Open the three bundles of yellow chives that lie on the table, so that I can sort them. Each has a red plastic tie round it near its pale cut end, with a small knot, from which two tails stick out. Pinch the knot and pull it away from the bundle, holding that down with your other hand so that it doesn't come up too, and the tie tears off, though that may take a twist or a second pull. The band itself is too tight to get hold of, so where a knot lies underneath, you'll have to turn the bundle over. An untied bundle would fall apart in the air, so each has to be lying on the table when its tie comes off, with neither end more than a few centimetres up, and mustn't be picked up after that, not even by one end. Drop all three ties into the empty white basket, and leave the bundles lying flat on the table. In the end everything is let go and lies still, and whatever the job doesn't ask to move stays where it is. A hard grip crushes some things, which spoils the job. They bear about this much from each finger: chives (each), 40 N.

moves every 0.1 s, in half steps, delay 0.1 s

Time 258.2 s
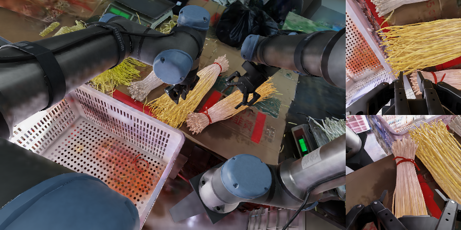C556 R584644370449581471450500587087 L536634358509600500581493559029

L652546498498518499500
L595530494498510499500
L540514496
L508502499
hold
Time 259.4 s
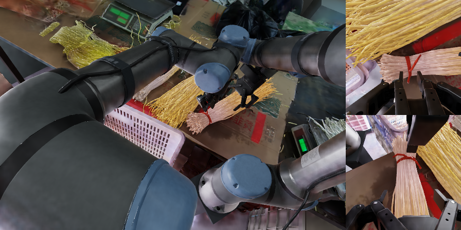C556 R584648369450581470449500586087 L562642358510599497586493550029

R501532498500496500500 L502502497
R500532500500494500500 L502502497
R501528498 L502504497
R500526500 L505504496502496501500
R500524500 L507506493502494501500
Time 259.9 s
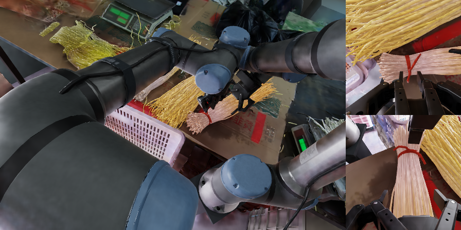C556 R584655369451581468446500584087 L563642357510600497586493551029

R500526500 L506514495
R500526500 L504518498
R499522502 L503524500
R499516502 L501528498
R500510500500500500485 L503528500
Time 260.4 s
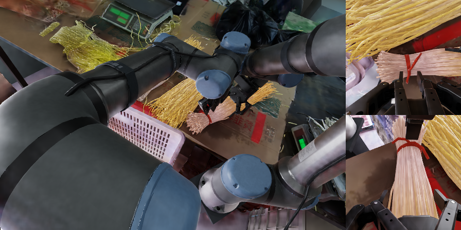C556 R584660369451581468446500584087 L564645356509600498584493553029

R500506500500500500485 L503528500
R502502501500500500460 L503524500
R502502501500500500460 L501522498
R500500500500500500460 L501518498
R500502497500500500460 L501516498
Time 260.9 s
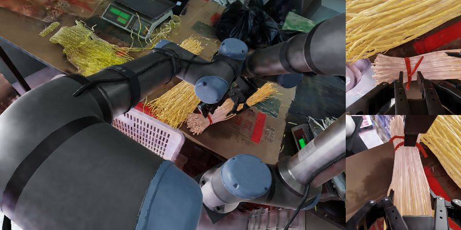C556 R584661369450581468446500584062 L564650356509600498584493553029

R500502497500500500460 L500512500
R500500497499500502460 L500508500
R500500497499500502460 L500506500500500500471
L500506500500500500471
L500506500500500500471
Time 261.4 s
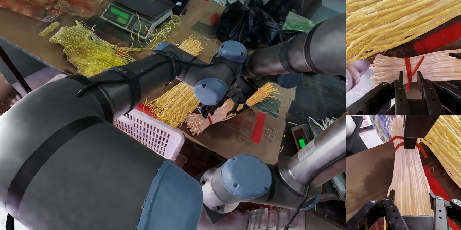C556 R584661369450581468446500584060 L564652356509600498584493553021

L498502499500500500488
L498500499500500500490
L498500499500500500490
L498494499497500500490
L497488498
